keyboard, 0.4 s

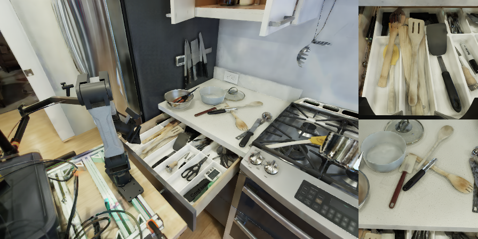R -249 640 715, 58 69 43, 63 -5 -78, 50. Camera 626, -2 58 82, 100 3 0

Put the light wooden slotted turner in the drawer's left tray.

> r2 s1
